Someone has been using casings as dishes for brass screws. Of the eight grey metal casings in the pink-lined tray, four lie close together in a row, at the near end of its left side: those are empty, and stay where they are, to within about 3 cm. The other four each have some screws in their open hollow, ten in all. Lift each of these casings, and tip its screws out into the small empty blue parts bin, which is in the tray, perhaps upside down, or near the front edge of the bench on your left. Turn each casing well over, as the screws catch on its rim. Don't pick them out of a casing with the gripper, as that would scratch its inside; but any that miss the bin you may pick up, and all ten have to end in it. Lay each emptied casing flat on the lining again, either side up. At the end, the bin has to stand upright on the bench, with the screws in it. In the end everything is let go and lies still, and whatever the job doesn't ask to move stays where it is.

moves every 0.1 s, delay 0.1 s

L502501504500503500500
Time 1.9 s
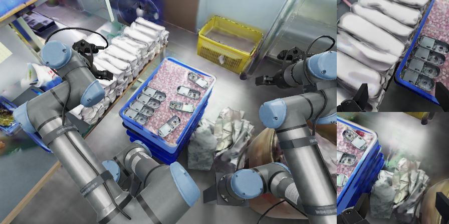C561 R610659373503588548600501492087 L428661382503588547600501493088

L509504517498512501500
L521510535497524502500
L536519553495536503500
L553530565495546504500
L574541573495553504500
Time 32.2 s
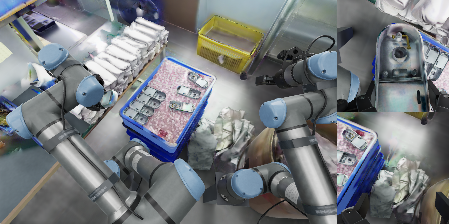C561 R610659373503588548600501492087 L432665354511598518491483598066

L491478483499472495490
L496486490499483497490
L499494495500492499490
L500498499
hold
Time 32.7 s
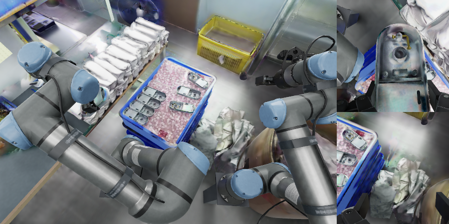C561 R610659373503588548600501492087 L429659350511597520465485592066

hold
hold
L490502503500496499490
L461507510499486497490
L420516515499471495490
L384527511499459492490
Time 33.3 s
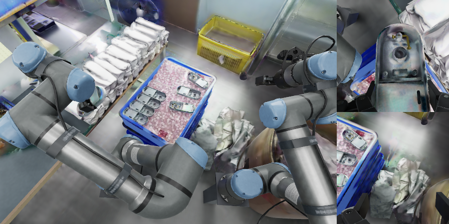C561 R610659373503588548600501492087 L417661353510597521451487586066

L364537496499451491490
L360544477499449490490
L373546461500452491490
L399542456501461492490
L436530466501474495490
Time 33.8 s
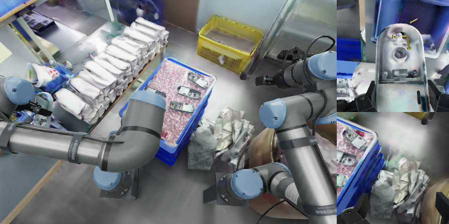C561 R610659373503588548600501492087 L359680345506596526405498530066

L472514483500488497490
L494504496500497499490
hold
hold
hold
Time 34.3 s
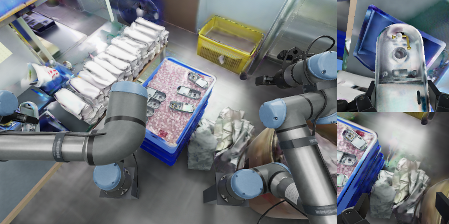C561 R610659373503588548600501492087 L352683341506596527402500520066

L500500501508500499490
L500499501516500497490
L500499501523500496490
L500498501523500496490
L500499501523500496490
L500498501523500496490
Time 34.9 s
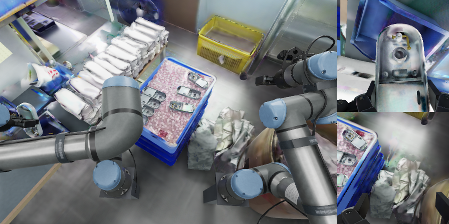C561 R610659373503588548600501492087 L353683342512583554402500521066

L500499501523500496490
L500499501523499496490
L500499501523499496490
L500499501523500496490
L500498501523500496490
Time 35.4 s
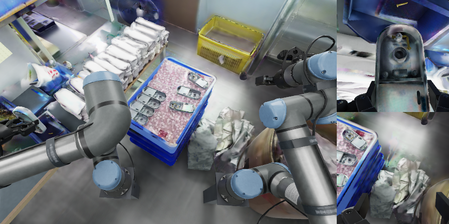C561 R610659373503588548600501492087 L353682342517557580402500521066

L500498501523500496490
L499498501523499496490
L499499500523500496490
L500499500522500496490
L500498500523500496490
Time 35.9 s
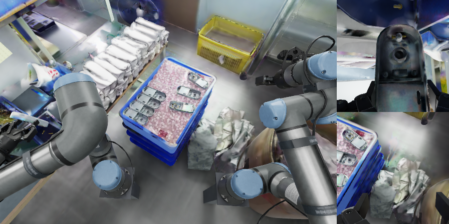C561 R610659373503588548600501492087 L353682343520524595402500521066

L500498500523500496490
L499498500523500496490
L500498500523500496490
L500498500523500496490
L500499500515500497490
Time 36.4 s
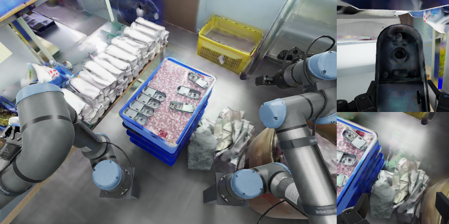C561 R610659373503588548600501492087 L353681343520488597402500520066

L500500500506500498490
hold
hold
hold
L501482499492500502490
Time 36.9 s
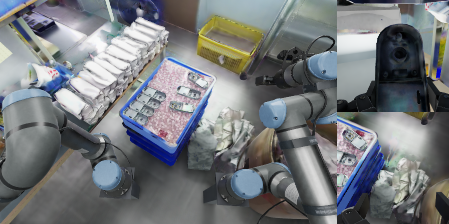C561 R610659373503588548600501492087 L353681343520483596402500521066

L501464500484500503490
L500450500477500505490
L500451500477500504490
L500451499477500504490
L501451500477500504490
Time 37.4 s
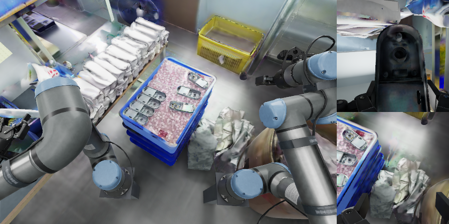C561 R610659373503588548600501492087 L353662343520513597402500520066

L500468500485500503490
L500486500494500501490
hold
hold
hold
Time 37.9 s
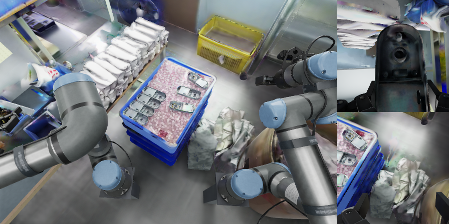C561 R610659373503588548600501492087 L353654343520526595402500521066

hold
L503500504499501499490
L513499513498505496490
L529498525495510493490
L546497536492516489490
L561496543489520487490
L574495545486524485490
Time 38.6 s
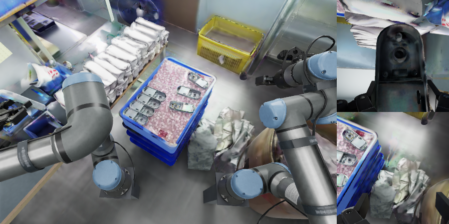C561 R610659373503588548600501492087 L367653354539530587408514536066

L586495541482526485490
L595495534478527485490
L600495524475528487490
L601495512473527490490
L599496500472527494490
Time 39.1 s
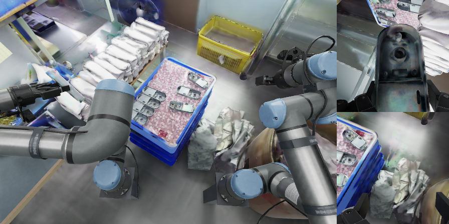C561 R610659373503588548600501492087 L409651366576542549435549559066

L593496490472525498490
L583496482473523501490
L572496476476520504490
L559497474479517506490
L547498475483514506490
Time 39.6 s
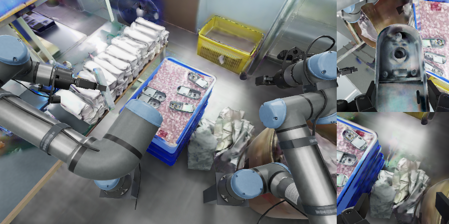C561 R610659373503588548600501492087 L445650358584555501453571553066

L533498480488510505490
L520499487493506504490
L508499494497503502490
L502500498
hold
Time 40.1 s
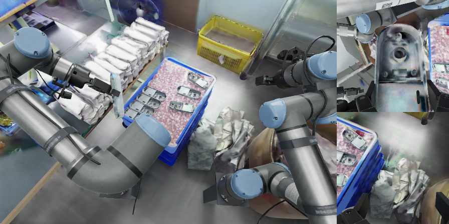C561 R610659373503588548600501492087 L454650352580558486454574549066

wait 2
L500501500
L499507501497502502490
L497517504493506504490
L496528507489509507490
L496537511487511509490
L498545514485513513490
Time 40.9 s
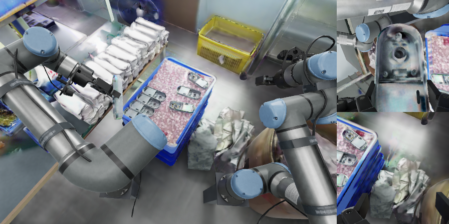C561 R610659373503588548600501492087 L453658354573562473453575546066

L501554519484515516490
L507561523485516520490
L514568527486516523490
L523572529489516525490
L532577530491515527490
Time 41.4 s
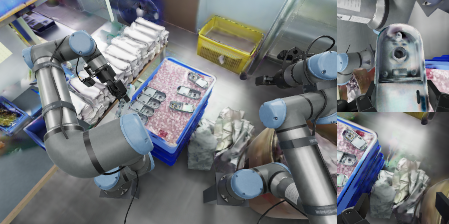C561 R610659373503588548600501492087 L457686364541572444440568543066

L541579528495515528490
L549580525499514529490
L555579519503514528490
L559576513507512527490
L560572505509511524490
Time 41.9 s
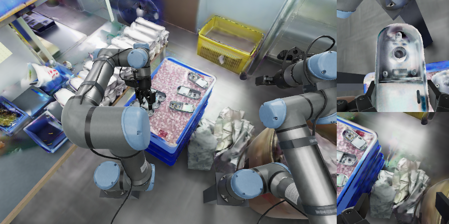C561 R610659373503588548600501492087 L479721374494581441428537558066

L559566499511509521490
L555560494511508518490
L549551491511507514490
L540542490510506511490
L530530491508504507490
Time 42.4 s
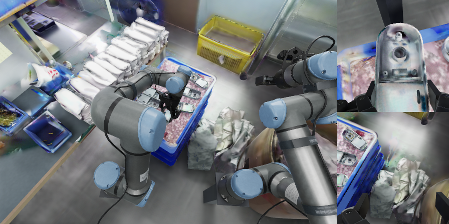C561 R610659373503588548600501492087 L503746372466584459430506571066

L518519494505502505490
L508509497502501502490
L501503498
hold
hold
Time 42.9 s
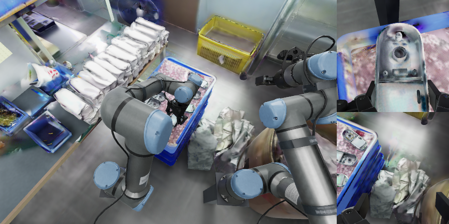C561 R610659373503588548600501492087 L507751370461585463431500573066

hold
hold
L500506501
L500512501
L500517500
L500517499
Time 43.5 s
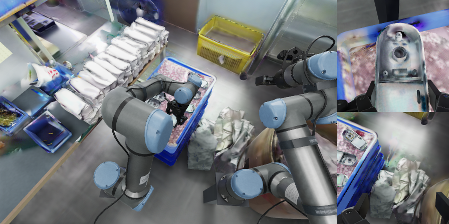C561 R610659373503588548600501492087 L508754370462585464431500573066

L500516499
L500515500
L500514499
L500511499
L500509499
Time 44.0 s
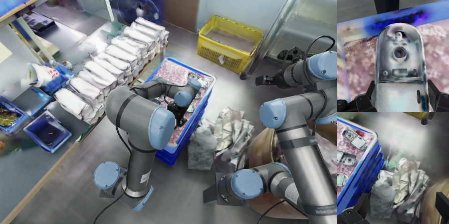C561 R610659373503588548600501492087 L508760370461585464431500573066

L500505500500500500521
L500504500500500500521
L500502499500500500521
L500501499500500500516
L499485499
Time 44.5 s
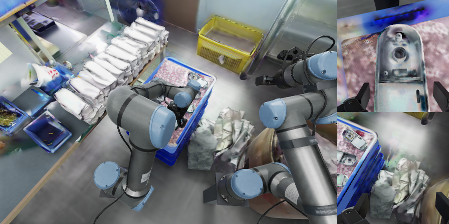C561 R610659373503588548600501492087 L508761370462585464432500573087

L500469500
L500471501
L500487501
hold
hold
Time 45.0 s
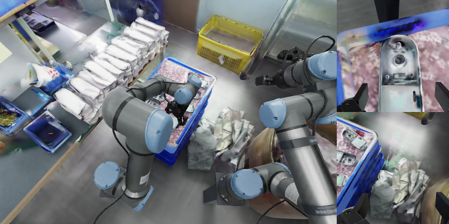C561 R610659373503588548600501492087 L507753370461585464432500573087

hold
L501500503500502500500
L504501510500507499500
L509501520501515497500
L513503529501523495500
L517502537502529495500
L521501542502532496500
L525499545502534497500
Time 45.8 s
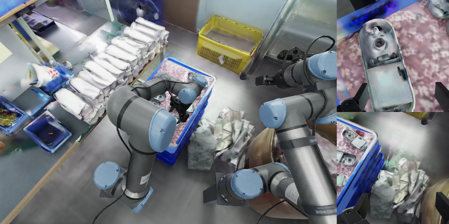C561 R610659373503588548600501492087 L514754383457588480461501592087

L527498544501535498500
L527497542501534499500
L525496537501531501500
L523496532501527501500
L519497524500521502500
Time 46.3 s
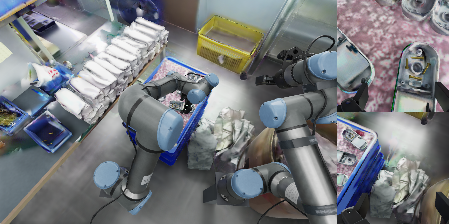C561 R610659373503588548600501492087 L525752401454589505511500599087

L512498515500513501500
L506500506500506501500
L502501501
hold
hold
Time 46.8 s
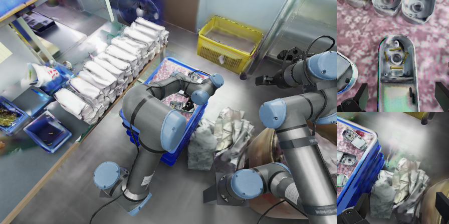C561 R610659373503588548600501492087 L529751405454588511522500597087

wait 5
L498506499
L496511498
L495515497
L497515499
L499515500
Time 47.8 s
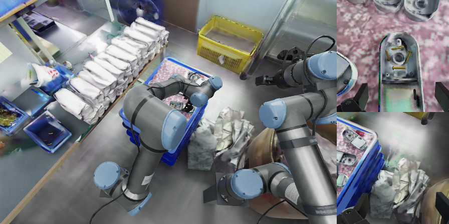C561 R610659373503588548600501492087 L528755404454588511523500597087

L500515501
L499514500
L499510500
L499507500500500500488
L500506501500500500488
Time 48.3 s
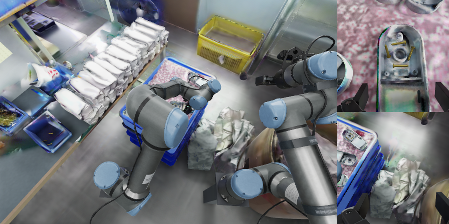C561 R610659373503588548600501492087 L528761404454588511523500597087

L499505500500500500460
L499503500500500500460
L499500500500500500462
L500499501500500500470
L500499500500500500470
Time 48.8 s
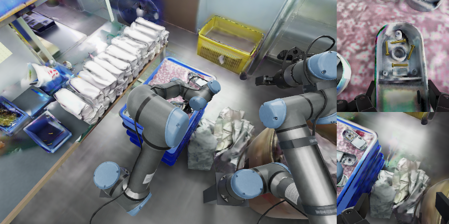C561 R610659373503588548600501492087 L528762404454588511523500597066

L500499500500500500470
L500483501
L500467501
L500470501
L501485501
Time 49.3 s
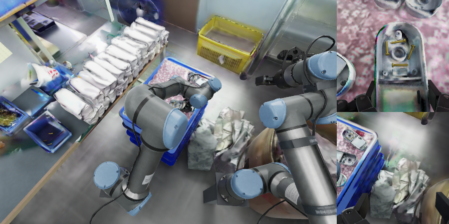C561 R610659373503588548600501492087 L527754404454588510523500597066

hold
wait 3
L495486511502498498490
L480448539508493494490
L453393574516486488490
L460411559514488490490
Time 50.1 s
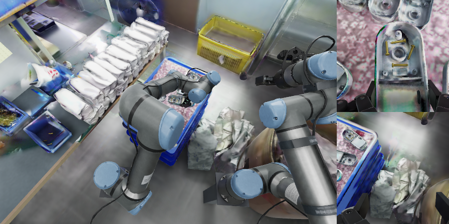C561 R610659373503588548600501492087 L522738416459590515515491598066

L436381564519485488490
L407347560524481487490
L414360554522483489490
L402353528524483491490
L391343504526483493490
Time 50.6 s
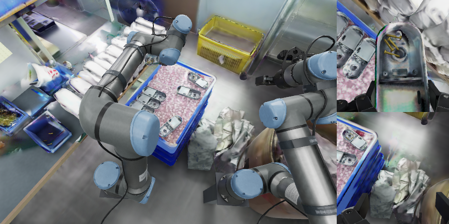C561 R610659373503588548600501492087 L491685440469589533488463592066

L399356503524484494490
L417378480520487497490
L431399471517488498490
L438409473516489499490
L470453481509495500490
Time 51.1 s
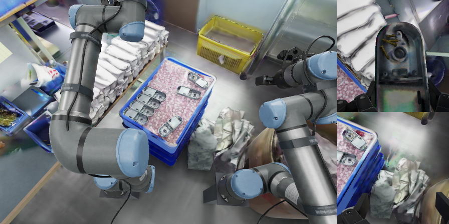C561 R610659373503588548600501492087 L447622435465576555465435567066

L491487494503499500490
L492488495
hold
hold
hold
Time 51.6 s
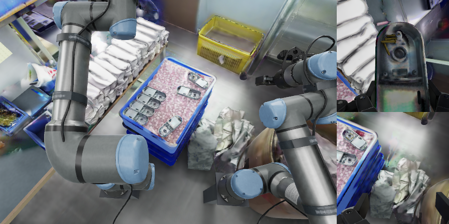C561 R610659373503588548600501492087 L445619433464574557464433565066

L496501500499499500490
L485506498498499500490
L469515495495497500490
L453524490492496499490
L439530485489495498490
L427536477487494497490
L419541469486494496490
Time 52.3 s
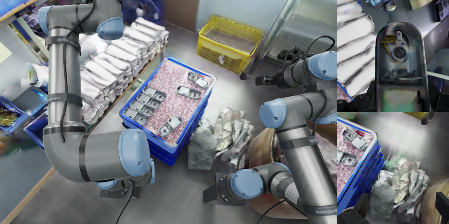C561 R610659373503588548600501492087 L423629429462581544459442571066

L415545459485493494490
L414548449485492491490
L416549440486491488490
L420549432488491486490
L427548426490491485490
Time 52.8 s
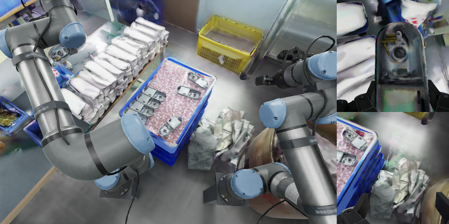C561 R610659373503588548600501492087 L384650407471593520443466575066

L437547422493490484490
L447544419495490483490
L457541420498489482490
L466537423501490483490
L474534428503489484490
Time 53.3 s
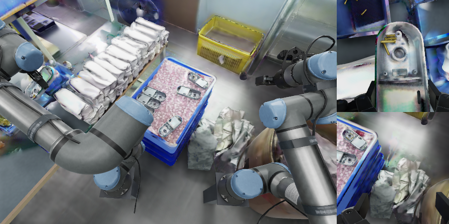C561 R610659373503588548600501492087 L359670372494599510426489566066

L482530435505490486490
L487526442506490487490
L492521450507491490490
L495517459507492492490
L498513468506493494490
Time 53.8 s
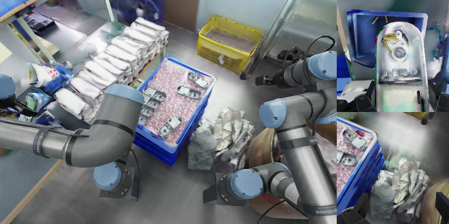C561 R610659373503588548600501492087 L352681347510598519416498554066

L500510477505495495490
L500506486503497497490
L501503494
hold
hold
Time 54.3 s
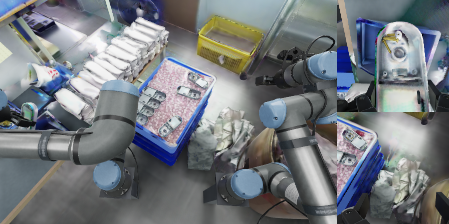C561 R610659373503588548600501492087 L351683341513596523413500550066

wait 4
L501500501507500496490
L501500501514500492490
L500499501520500489490
L499499502520500490490
L499499502520500490490
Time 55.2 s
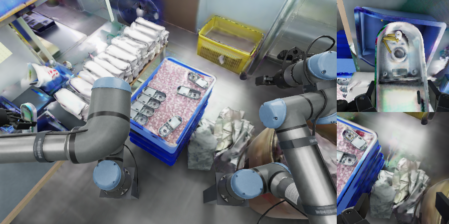C561 R610659373503588548600501492087 L352683341524587542413500550066

L500499501519500490490
L500498501519500490490
L500498501519500490490
L499498501520500490490
L499499500520500489490
